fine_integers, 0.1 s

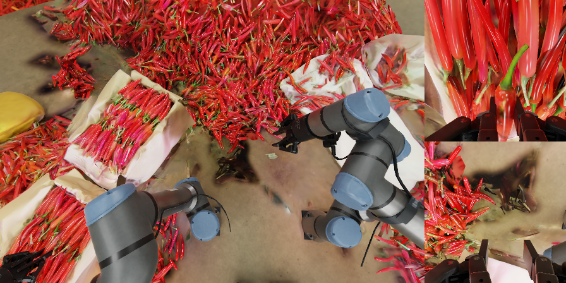R 322 27 387, 4 36 -93, -99 10 0, 40. L -103 842 285, 37 -16 -91, 40 92 0, 19. Camera 98 248 1024, 31 2 -95, 4 -100 -1
32202,2669,38653,-19044,21131,3556,3964,-10317,84164,28523,5535,26752,-1130,1877

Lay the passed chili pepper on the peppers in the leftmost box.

32202,2667,38658,-19045,21133,3553,3959,-11297,84988,27394,5533,26758,-1111,1824
